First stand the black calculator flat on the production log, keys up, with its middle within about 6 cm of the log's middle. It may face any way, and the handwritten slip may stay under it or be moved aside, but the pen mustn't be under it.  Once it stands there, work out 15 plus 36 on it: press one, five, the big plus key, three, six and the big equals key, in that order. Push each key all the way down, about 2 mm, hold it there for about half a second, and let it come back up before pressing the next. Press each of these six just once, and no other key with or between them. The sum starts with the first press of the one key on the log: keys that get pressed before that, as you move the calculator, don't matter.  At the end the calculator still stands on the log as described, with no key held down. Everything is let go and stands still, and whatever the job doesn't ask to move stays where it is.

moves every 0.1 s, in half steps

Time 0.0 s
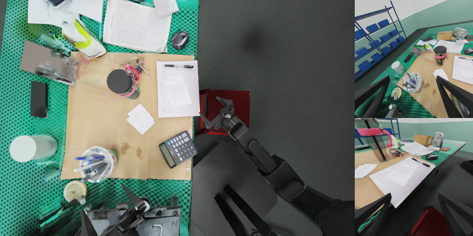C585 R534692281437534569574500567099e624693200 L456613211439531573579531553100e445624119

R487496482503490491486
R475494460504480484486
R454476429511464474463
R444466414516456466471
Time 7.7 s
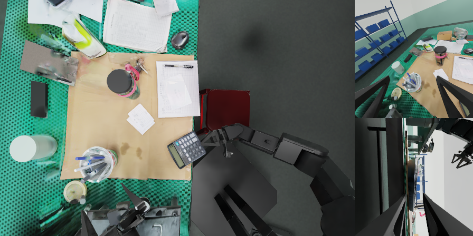C585 R526704237407490464510400502035e638679232 L456613211439531573579531553100e445624119

R477504487
R486506489
R494504495500500497465
R497504497501500499465
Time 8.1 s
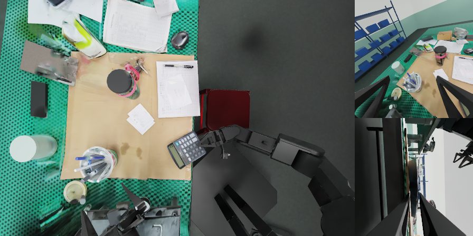C585 R524704236407491465509400503017e636680232 L456613211439531573579531553100e445624119

R500502494503498500480
R500502497501498499486
R500500497501500499486
R500500497501500501486
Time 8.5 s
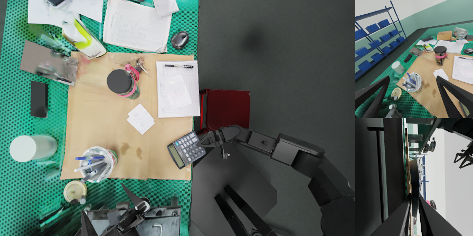C585 R524705236407491465508400503015e636680232 L456613211439531573579531553100e445624119

R500490497
R501480499
R502460518500502500490
R505444538501506501490
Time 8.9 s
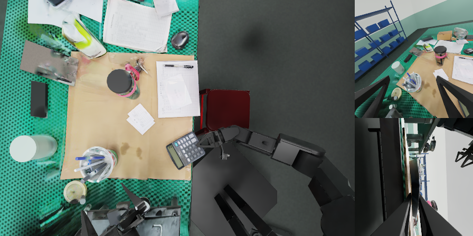C585 R523703236406493465506400505015e636679233 L456613211439531573579531553100e445624119

R513444586504516504490
R514450623506522505490
R511468645506528503490
R516490655503530500490
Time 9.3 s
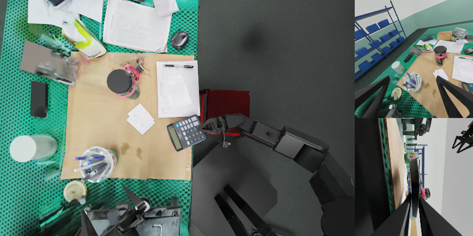C585 R524695257403490479510400502015e637676238 L456613211439531573579531553100e445624119

R520502656501532499490
R520502656503532497490
R520500645501528499490
R520500637503526500490
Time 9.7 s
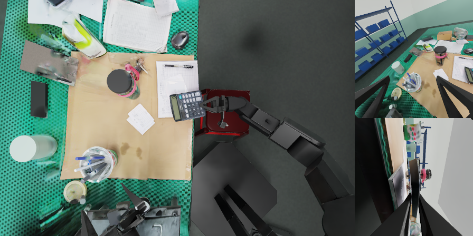C585 R526696284400492497508400500015e632674244 L456613211439531573579531553100e445624119

R517512607501518499490
R515520583500514500490
R507520548499510501490
R502514524496506502490
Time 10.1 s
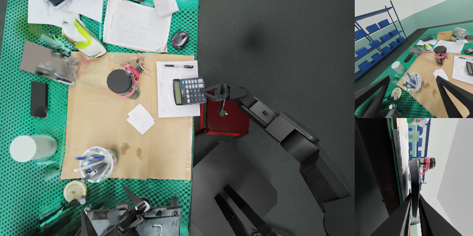C585 R528701297400493504507400499015e627673247 L456613211439531573579531553100e445624119

R502508510
R502504510
R499504510
R500506508
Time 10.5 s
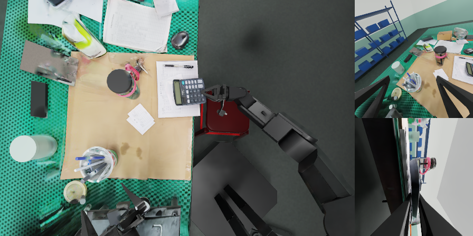C585 R528702297400492503508400498015e625673247 L456613211439531573579531553100e445624119

R500504508
R503502508
R504500507
R504500507
R503500506
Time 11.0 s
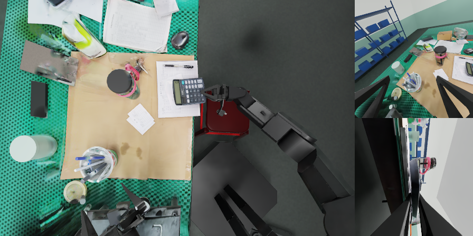C585 R528703297400492504508400499015e625674247 L456613211439531573579531553100e445624119

R503500506
R503500503
R503498503
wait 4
R500500500500500500516
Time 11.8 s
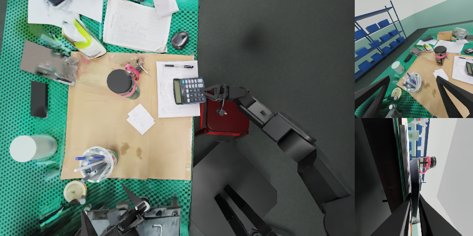C585 R528703298400492505508400499015e625674247 L456613211439531573579531553100e445624119

R501502501500500500516
R500500500500500500514
hold
hold
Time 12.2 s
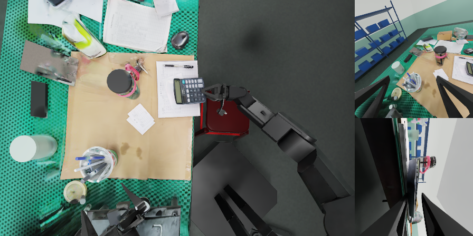C585 R528703298400492505508400499029e625674247 L456613211439531573579531553100e445624119

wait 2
R521504498
R542506496
R551506498
R557508501
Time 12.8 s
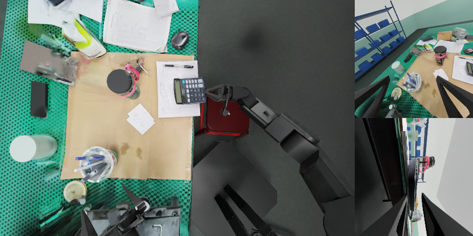C585 R533703298401491505509400500029e629673247 L456613211439531573579531553100e445624119

R533498506492504482470
R513488507483506465470
R483474492489498468485
R450474483494496478500
